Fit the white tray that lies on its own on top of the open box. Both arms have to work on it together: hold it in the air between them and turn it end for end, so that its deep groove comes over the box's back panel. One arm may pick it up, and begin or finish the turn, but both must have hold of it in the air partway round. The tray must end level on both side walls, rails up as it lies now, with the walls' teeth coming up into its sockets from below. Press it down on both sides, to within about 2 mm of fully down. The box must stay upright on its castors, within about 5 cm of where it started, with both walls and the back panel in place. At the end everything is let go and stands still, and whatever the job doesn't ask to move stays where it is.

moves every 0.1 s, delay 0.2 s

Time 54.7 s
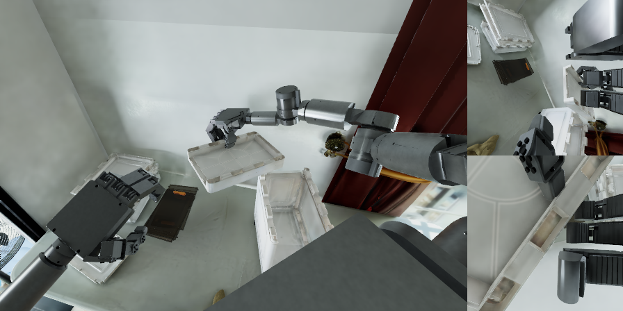C541 R490638425496598481552485416021e584577359 L448609325522589540515457589060e407630208 E470541

R500500498500499501490e501503499
R498500493500496501490e502504499
R496499486500492501490e502505499
R495497480501489502490e503506498
R495497474501486503490e505508498
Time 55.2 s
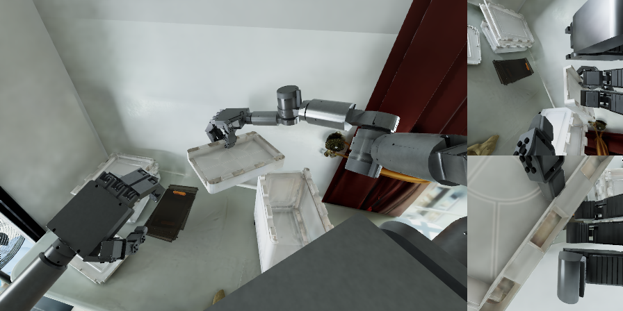C541 R489637422496598481557486419021e584578359 L448609325522589540515457589060e407630208 E470541

R498497469500484503490e505510497
R502497466501482502490e506511496
R507498464502480502490e506512496
R512499463502479502490e506513495
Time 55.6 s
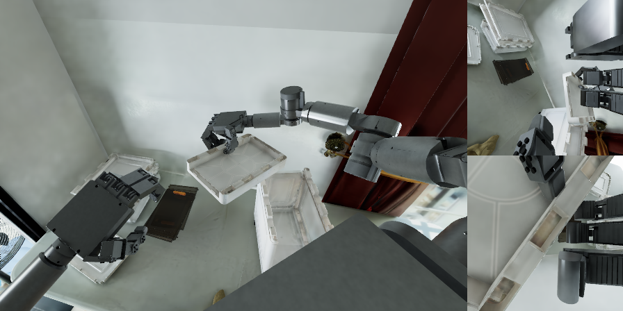C541 R488635409496598481575490434021e586582358 L448609325522589540515457589060e407630208 E470541

R517500462502478502490e506513494
R523502462503478501490e507513494
R528505463503479500490e509514493
R533507466503480499490e509514493
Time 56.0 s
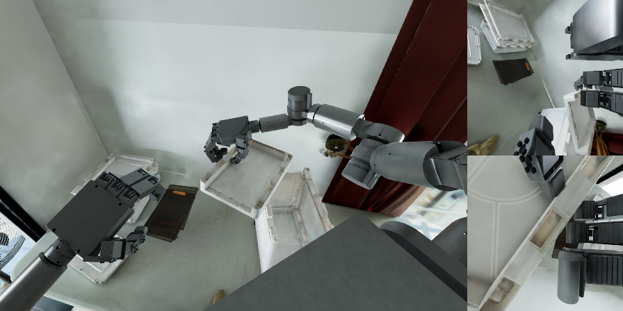C541 R495635393499599484592495461021e589587355 L448609325522589540515457589060e407630208 E470541

R536508469503481498490e508513493
R537509473503483498490e508512493
R537510476502485498490e507511493
R536510480502486497490e505510494
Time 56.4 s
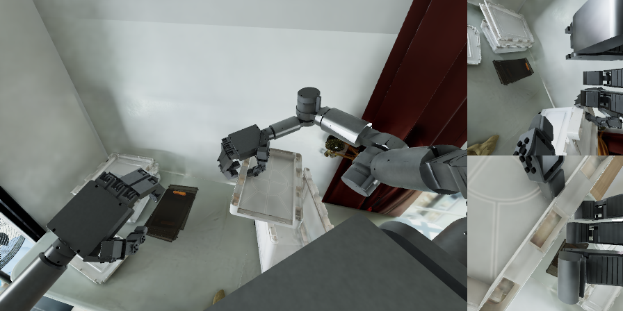C541 R509637380505599489599494488021e591592353 L448609325522589540515457589060e407630208 E470541

R533509484502488497490e504508495
R528508487501491498490e504507495
R520506490500494498490e503505496
R512503495500496499490e501503498
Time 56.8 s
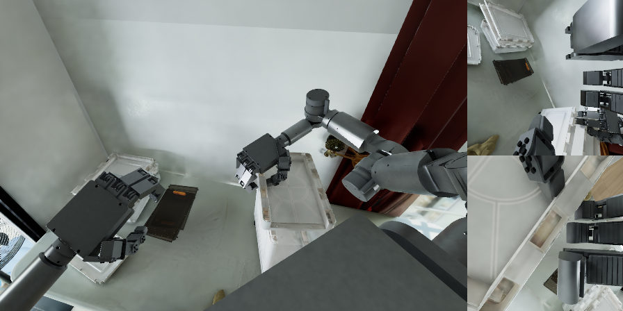C541 R523641372510599493599491505021e593595351 L448609325522589540515457589060e407630208 E470541

R504501498e500501499
hold
hold
hold
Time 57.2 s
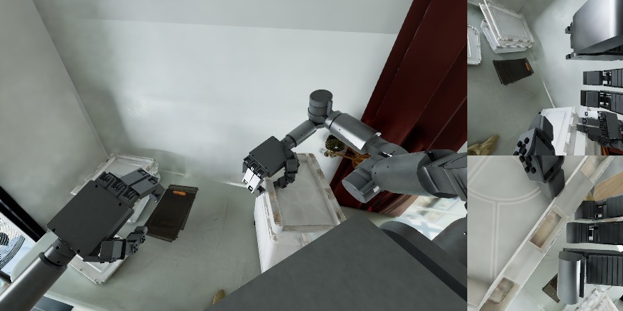C541 R526642371511599493599490509021e594596350 L448609325522589540515457589060e407630208 E470541

hold
R500503500
R500505499
R500505499
R500504499
R499504499
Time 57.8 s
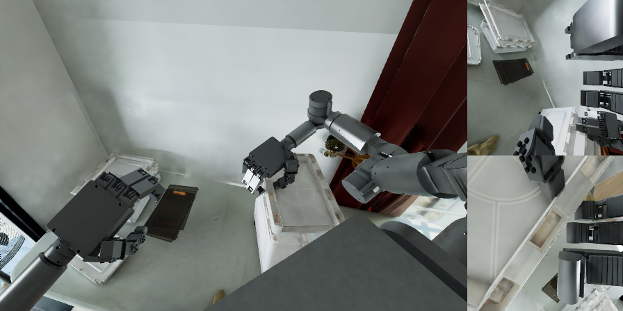C541 R526643371511599493599490509021e594596350 L448609325522589540515457589060e407630208 E470541

R499504499
R500504499
R500503499
R500502499
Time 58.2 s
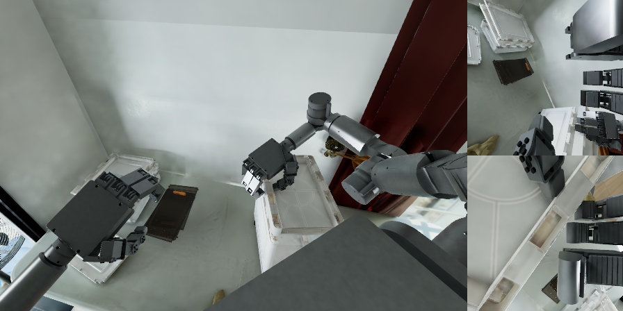C541 R526644370511599494599490509021e594597349 L448609325522589540515457589060e407630208 E470541

R500502500500500499490
R500503500
R500503500
R500503500
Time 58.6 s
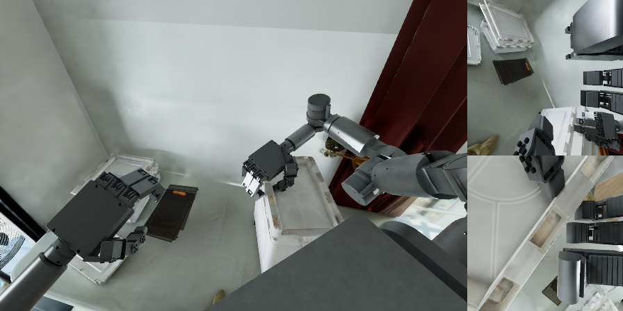C541 R526645370512599493599489509021e594597349 L448609325522589540515457589060e407630208 E470541

R500503500
R500503500
R500503500500500499490
R500503500
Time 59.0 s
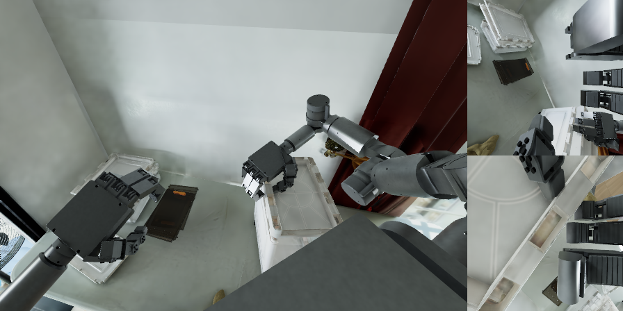C541 R526646370512599493599489509021e593597349 L448609325522589540515457589060e407630208 E470541

R500503500
R500502500
hold
hold
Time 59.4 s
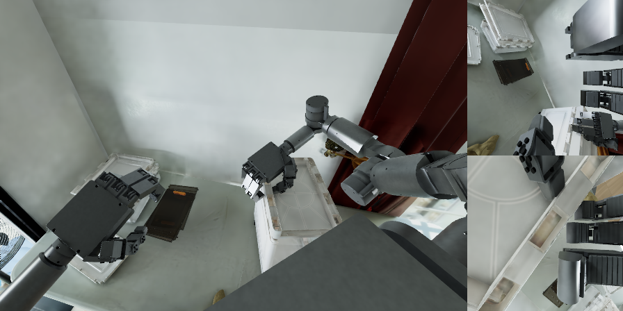C541 R526647370512599493599488509021e593597349 L448609325522589540515457589060e407630208 E470541

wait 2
R500503500
R500504500
R500504500
R500504500
R499504500
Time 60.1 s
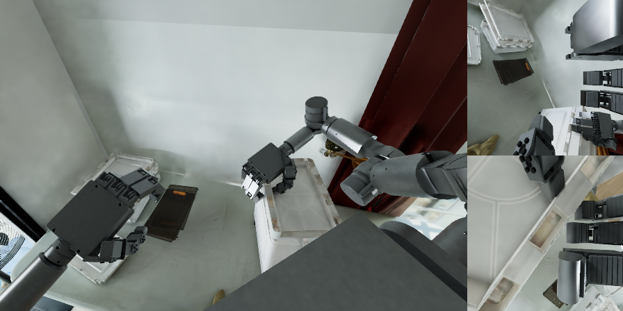C541 R526648370512599493599488508021e592598349 L448609325522589540515457589060e407630208 E470541

R499503500
R500502500
R500503500
R500503500
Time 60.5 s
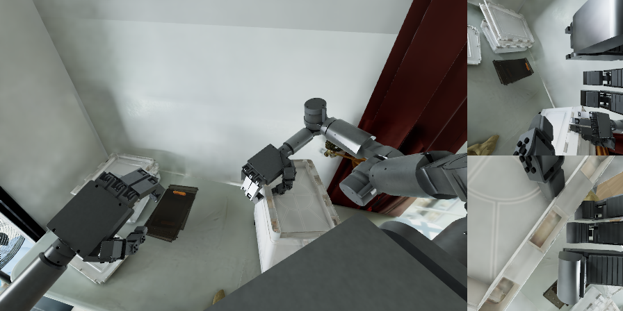C541 R526649370513599493599488508021e592598349 L448609325522589540515457589060e407630208 E470541

hold
R500502500
R500503500
R500503500
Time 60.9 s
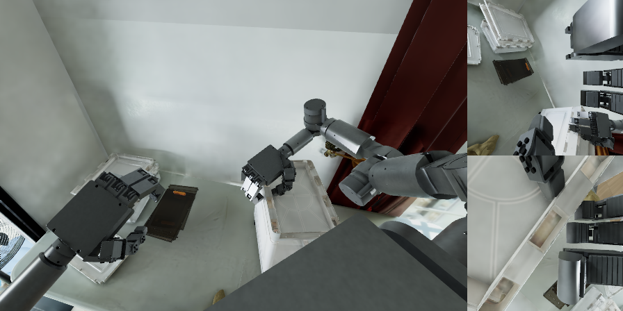C541 R526650370512599493599488508021e592598349 L448609325522589540515457589060e407630208 E470541

R500502500
R500502500
R500503500
R500503500
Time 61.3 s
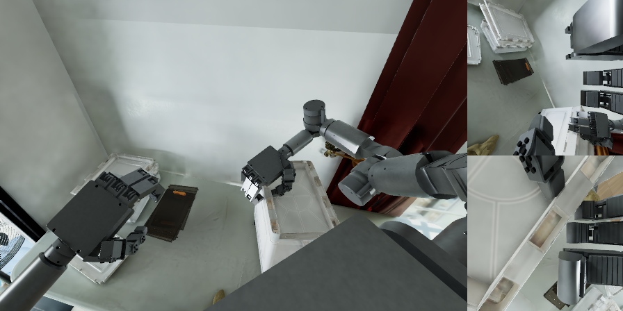C541 R526651370512599493599488508021e591598349 L448609325522589540515457589060e407630208 E470541

hold
hold
hold
hold
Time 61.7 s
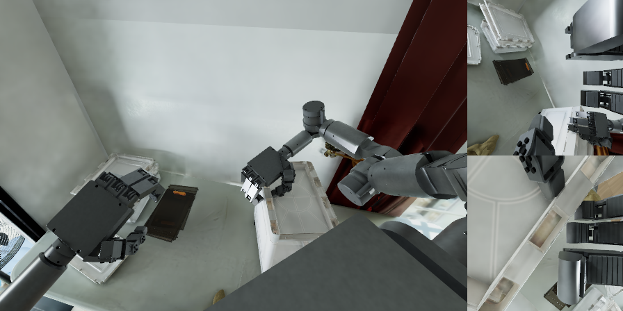C541 R526652370513599493599488508021e591598349 L448609325522589540515457589060e407630208 E470541

R500501500
R500502500
R500503500
R500504500
R500503500
R500503500
R500503500
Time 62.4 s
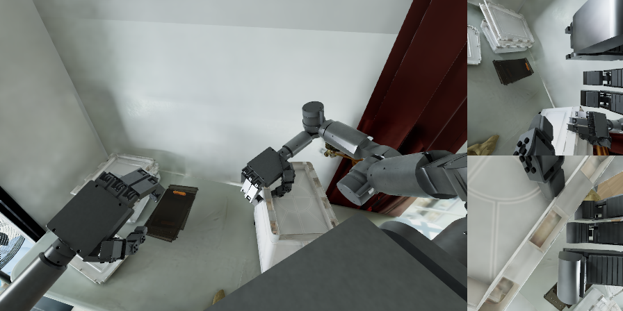C541 R525652370513599493599488508021e590597349 L448609325522589540515457589060e407630208 E470541

R500503500
R500504500
R500504500
R500503500
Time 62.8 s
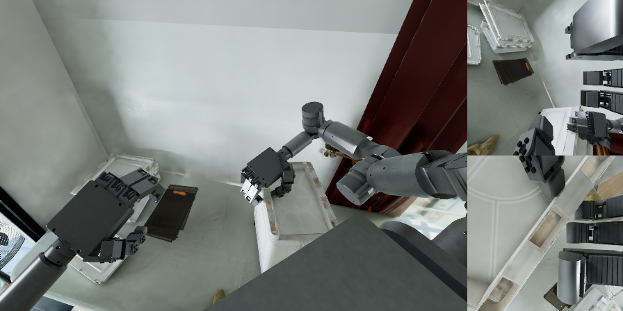C541 R525653370512599493599488508021e590597350 L448609325522589540515457589060e407630208 E470541

R500503500
R500504500
R500503500
hold
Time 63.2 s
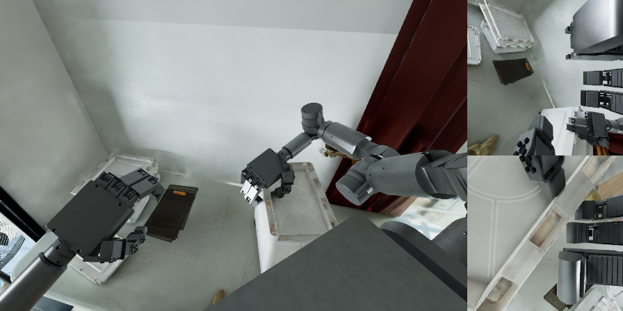C541 R525654370512599493599488508020e589597350 L448609325522589540515457589060e407630208 E470541

hold
R501502501
hold
hold
hold
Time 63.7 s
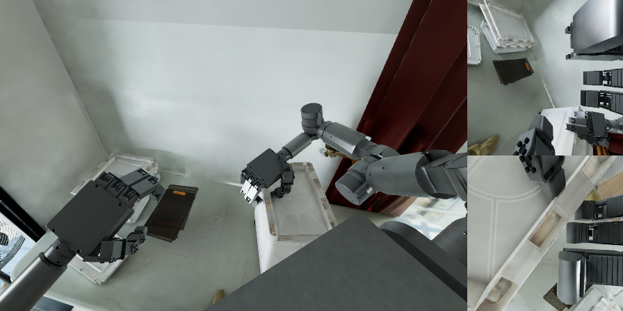C541 R525654370512599493599489508020e589597350 L448609325522589540515457589060e407630208 E470541

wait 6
R500500500501500500514
R500498500501500500513
R500499500500500500512
hold
R501497500500500500518
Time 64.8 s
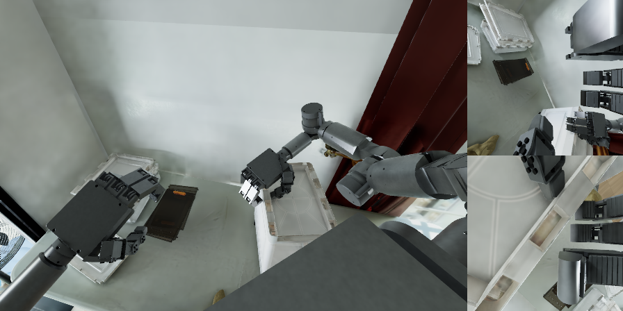C541 R525654370512599493599488508026e590598349 L448609325522589540515457589060e407630208 E470541

R502494500500500500519
R502490501500500500513
R501488500500500500505
R501487500
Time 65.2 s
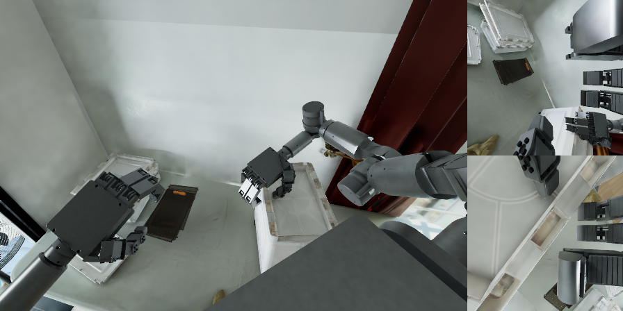C541 R526651370513599493599488508043e591598349 L448609325522589540515457589060e407630208 E470541

R501487500
R501492501
R504493500501502500500
R508491500501504500500
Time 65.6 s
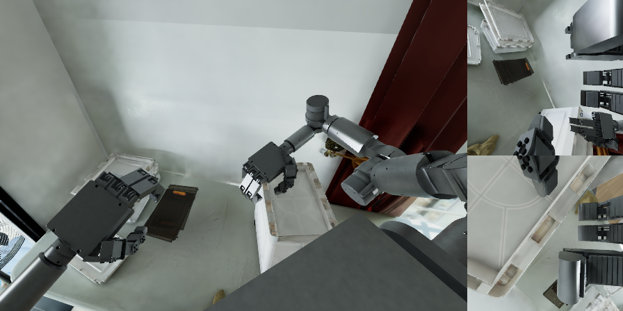C541 R526646370513599493599488509045e595598349 L448609325522589540515457589060e407630208 E470541

R510491500501505501500
R509493500500505501500
R510496500500504501500
R513498500501504501500
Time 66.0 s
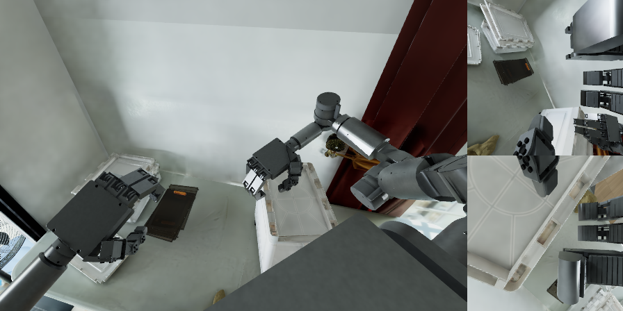C541 R530642370512599493599488502045e601600346 L448609325522589540515457589060e407630208 E470541

R515499500501505501500
R515500500500506501500
R514500500500505501500
R514500500501505501500
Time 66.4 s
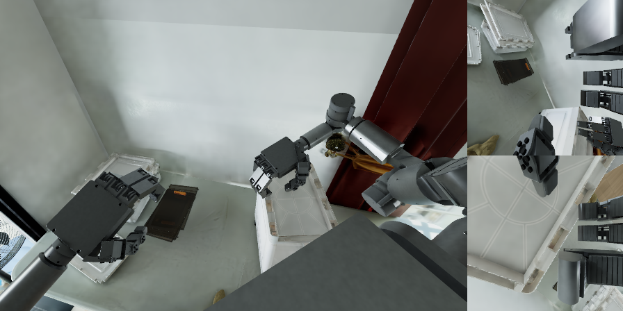C541 R536641370510599493599490495045e608602342 L448609325522589540515457589060e407630208 E470541

R514500500501505500500
R509500500
R509501500500503501484
R512501500500504501484
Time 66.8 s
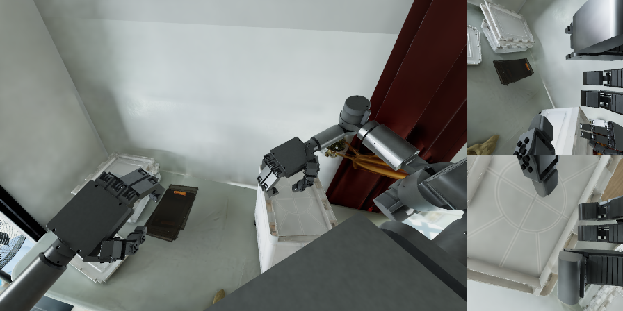C541 R541641370509599494599491489045e614603338 L448609325522589540515457589060e407630208 E470541

R514502500501505501505
R514501500501505501500
R515502500500505501500
R515502500500505501500
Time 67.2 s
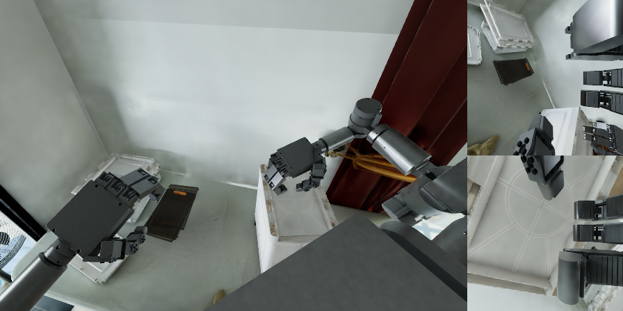C541 R546641369507600494598492482028e619604333 L448609325522589540515457589060e407630208 E470541

R514501500501505500500
R510501500501503500500
R511502500500503501483
R513502500500505501483
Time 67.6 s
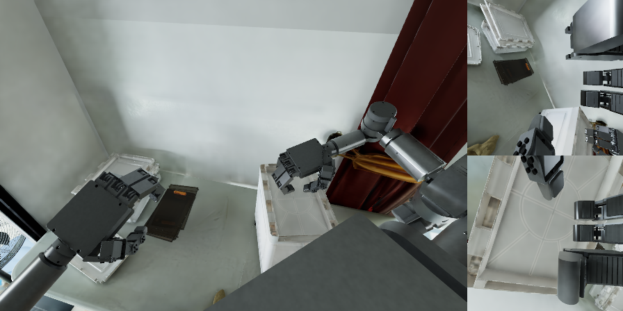C541 R551641370505600495597493476028e623606328 L448609325522589540515457589060e407630208 E470541

R514502499500505501506
R514501499501505501500
R514501500501505501500
R515502500500504501500
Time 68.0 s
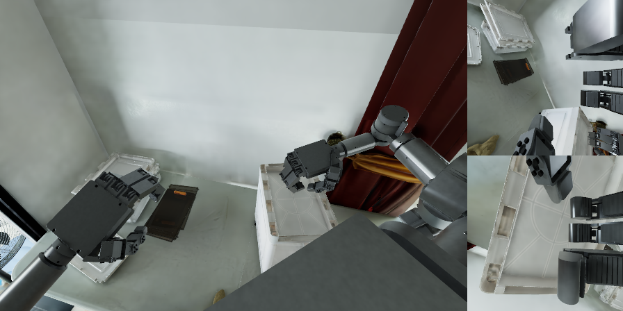C541 R557641369503600495595495469010e626607324 L448609325522589540515457589060e407630208 E470541

R515502500500504501500
R510502500500504500500
R510502500500504500489
R513502500501504501489
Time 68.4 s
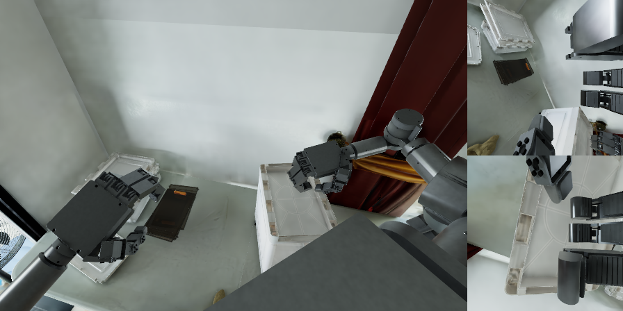C541 R563641369502600495593496464010e629608319 L448609325522589540515457589060e407630208 E470541

R514502500501504501500
R514502499500504501500
R513502499500504501500
R511502499500504501500
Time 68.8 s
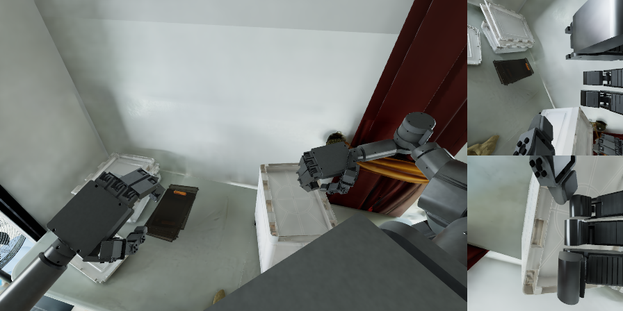C541 R568641369501600496591498458000e630609315 L448609325522589540515457589060e407630208 E470541

R510502500501504500500
R510502500501503500500
R507502500
R506502500500502501500
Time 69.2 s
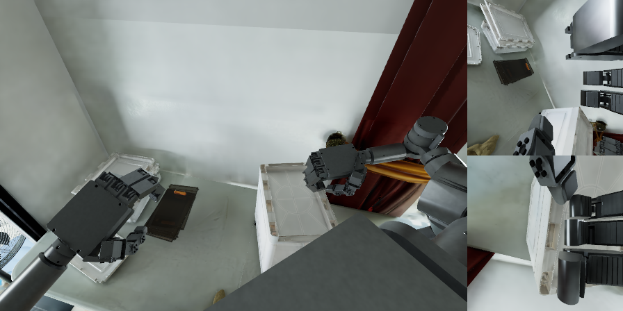C541 R573642369500600497589499454000e631609311 L448609325522589540515457589060e407630208 E470541

R506501500
R507501500500502500500
R506501500
R505502500500502500500
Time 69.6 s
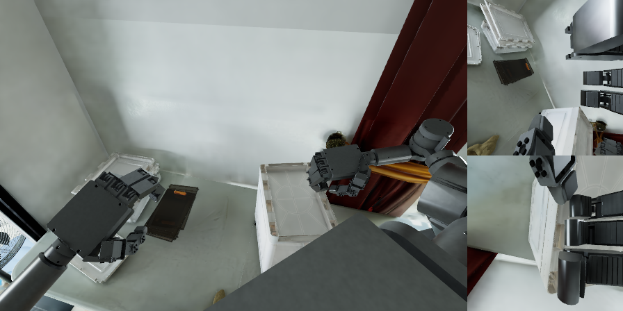C541 R575642369499600497587499452000e632610310 L448609325522589540515457589060e407630208 E470541

R505501500
R505501500500501501500
R504501500
R503501500500502500500
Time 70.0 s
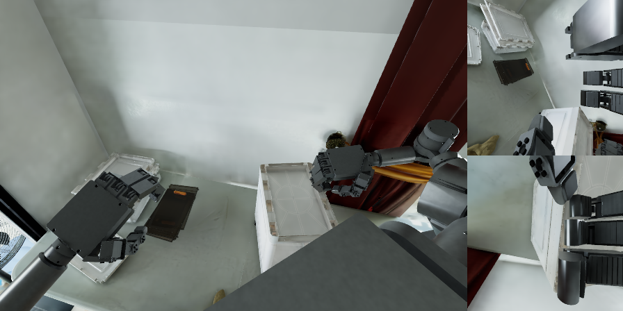C541 R577642369499600497587500450000e632610308 L448609325522589540515457589060e407630208 E470541

R503501500
R503502500
R503502501
R503501501
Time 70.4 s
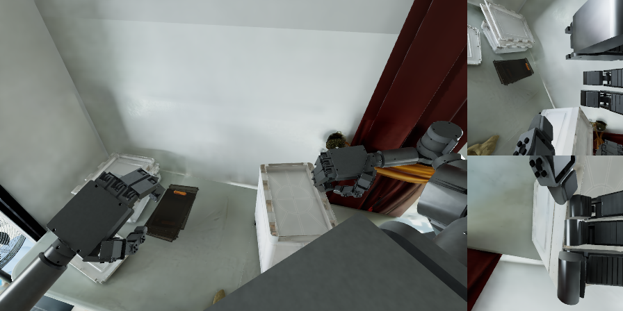C541 R578642369498600497586500449000e632610307 L448609325522589540515457589060e407630208 E470541

R502501500500501500500
R502501500
R503501500500501501500
R503501500
